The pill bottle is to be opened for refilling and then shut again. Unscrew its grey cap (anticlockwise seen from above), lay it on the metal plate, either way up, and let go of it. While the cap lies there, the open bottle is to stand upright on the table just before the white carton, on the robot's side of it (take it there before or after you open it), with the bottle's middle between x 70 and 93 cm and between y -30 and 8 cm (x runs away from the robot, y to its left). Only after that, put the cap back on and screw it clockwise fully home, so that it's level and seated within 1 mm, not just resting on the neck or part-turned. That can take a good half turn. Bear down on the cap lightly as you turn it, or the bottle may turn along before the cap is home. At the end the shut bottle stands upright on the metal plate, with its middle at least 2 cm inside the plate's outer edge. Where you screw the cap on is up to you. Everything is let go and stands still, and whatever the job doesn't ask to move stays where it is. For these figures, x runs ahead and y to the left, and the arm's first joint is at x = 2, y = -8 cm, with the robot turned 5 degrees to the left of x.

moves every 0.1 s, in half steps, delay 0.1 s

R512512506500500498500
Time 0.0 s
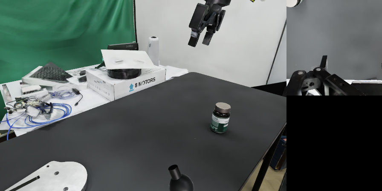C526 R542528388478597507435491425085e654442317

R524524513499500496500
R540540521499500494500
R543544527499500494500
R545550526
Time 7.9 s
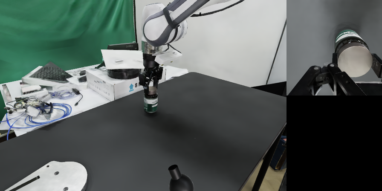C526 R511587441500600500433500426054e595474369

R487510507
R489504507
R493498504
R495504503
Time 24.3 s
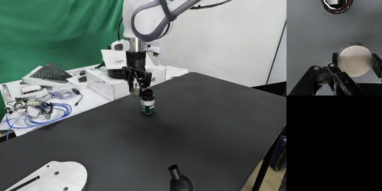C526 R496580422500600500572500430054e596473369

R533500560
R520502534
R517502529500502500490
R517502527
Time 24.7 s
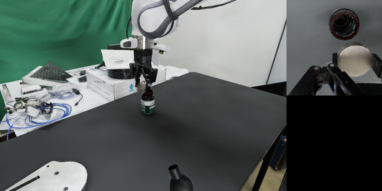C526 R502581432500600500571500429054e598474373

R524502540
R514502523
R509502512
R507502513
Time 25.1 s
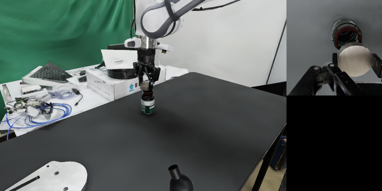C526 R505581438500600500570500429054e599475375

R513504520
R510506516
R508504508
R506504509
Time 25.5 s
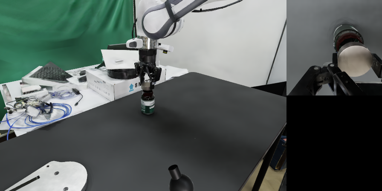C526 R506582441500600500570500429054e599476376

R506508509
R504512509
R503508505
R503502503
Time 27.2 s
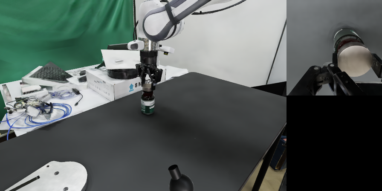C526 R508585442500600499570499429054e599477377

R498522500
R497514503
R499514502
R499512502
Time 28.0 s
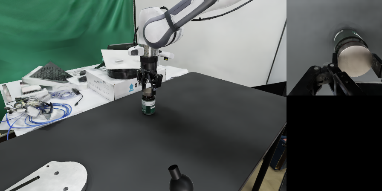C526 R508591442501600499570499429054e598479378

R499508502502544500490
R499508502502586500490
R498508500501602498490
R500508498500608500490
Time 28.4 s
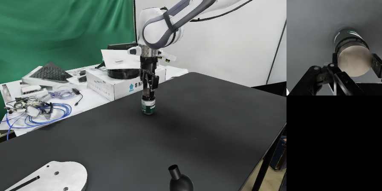C526 R508591442501600499535499406054e597479376

R500508500500604500490
R500508500502598500490
R500508498501584498490
R500508498500572500490
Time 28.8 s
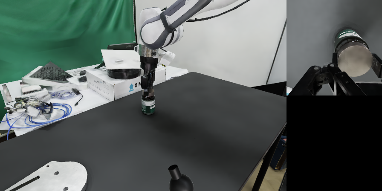C526 R508591442500600499461499408054e594478373

R500508498500558500490
R502508500500546500490
R501508498500536498490
R502508500500530500490
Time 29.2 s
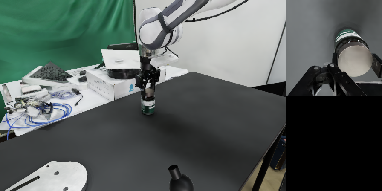C526 R508591442500600499428499431054e592478370

R502508500500516500490
R500508500
R500508498
R500508500
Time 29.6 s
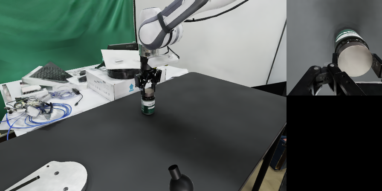C526 R508591442500600499421499439054e592478369

R500508500
R500508500
R500508498
R500508498
R499496496
R499486494
R490472482
R481458472
R473464453
R471474445
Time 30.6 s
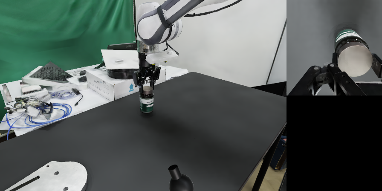C526 R506585438500600499421499439054e592476367

R468486442
R466488442
R466492442
R466494442
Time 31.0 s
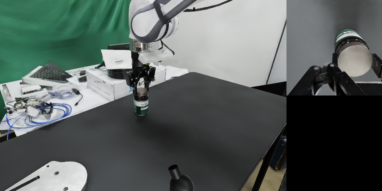C526 R499583425500600499421499438054e591473362

R464494443
R464494443
R466494442
R466494442
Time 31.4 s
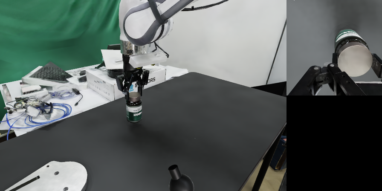C526 R492582412500600499421499438054e589472357

R466492442
R466492442
R464494443
R464494443
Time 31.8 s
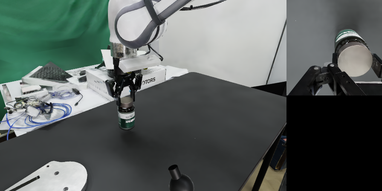C526 R485581400500600499421499438054e587472353

R464494443
R464494443
R464494443
R462496443
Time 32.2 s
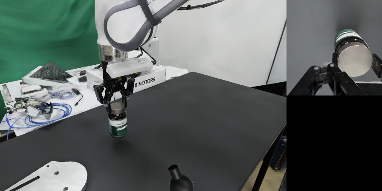C526 R478580387500600499421499438054e584473349

R462496443
R462496443
R462496443
R462496441
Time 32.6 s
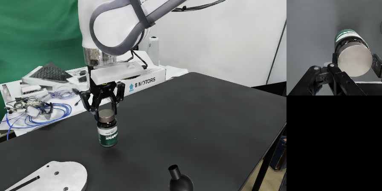C526 R471580374500600499421499438054e581475345

R462498441
R462496441
R462496443
R462498443
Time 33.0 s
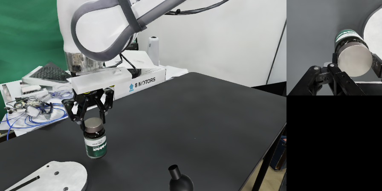C526 R464580362500600499421499439054e578479341

R464500441
R464500441
R476498467
R477502472
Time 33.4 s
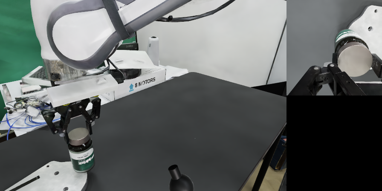C526 R457580350500600499421499439054e574485337

R480504474
R474506461
R483502473
R489504488
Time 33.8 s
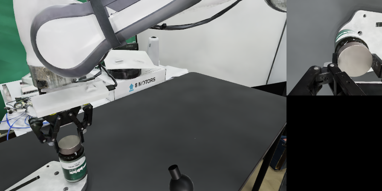C526 R454582343500600499421500439054e571489334

R490506492
R488510484
R488508484
R491504488
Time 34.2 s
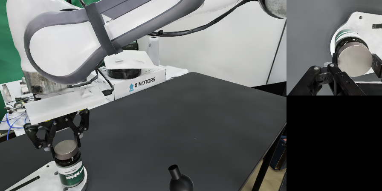C526 R452584341500600499421500439054e570492333

R492500494
R495506495
R495510495
R495510497
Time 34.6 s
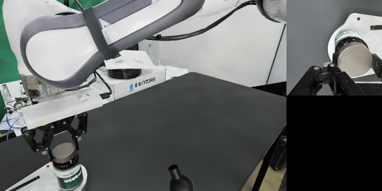C526 R452585340501600499421500439054e569493333

R493504497
R496502499
R496502499
R496502499
R496502499
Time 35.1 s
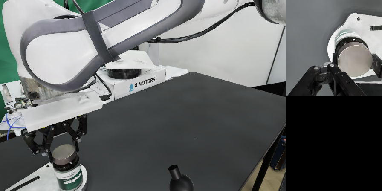C526 R451586340500600499421500439054e569494333

hold
hold
hold
hold
R500500500500500500531
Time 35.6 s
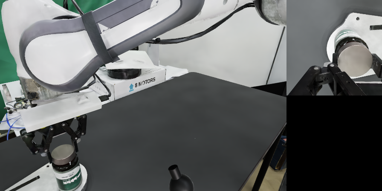C526 R451586340500600499421500439054e569495333

R500498500500500500531
R500490500500500500531
R500480500500500500523
R502458500500500498513
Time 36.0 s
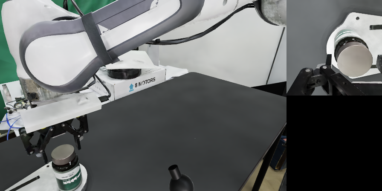C526 R451585340500600499421499439076e569494333

R506446499
R504440499
R504446499
R504470499
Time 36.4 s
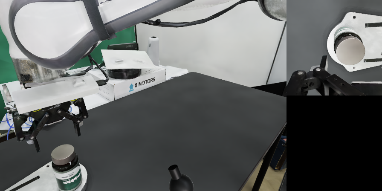C526 R451576339500600499421500439085e570492333

R504488499
hold
R502496500
R502494500
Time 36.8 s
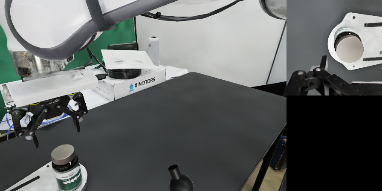C526 R451574339501600499421500439085e570492333

R502496500
hold
hold
hold
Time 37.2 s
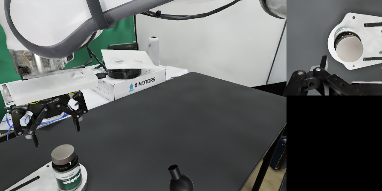C526 R451573339501600499421500439085e570492333

hold
hold
hold
hold
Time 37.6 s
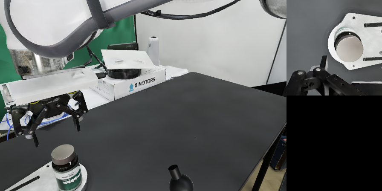C526 R451573339501600499421500439085e570492333

hold
hold
hold
hold
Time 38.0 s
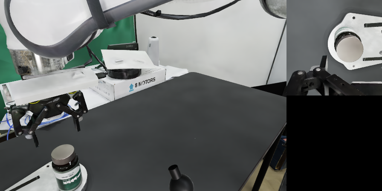C526 R451573339501600499421500439085e570492333

hold
hold
hold
hold
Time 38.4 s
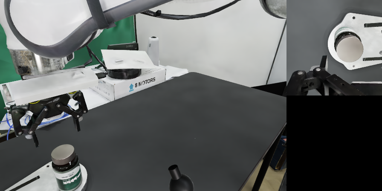C526 R451573339501600499421500439085e570492333

done
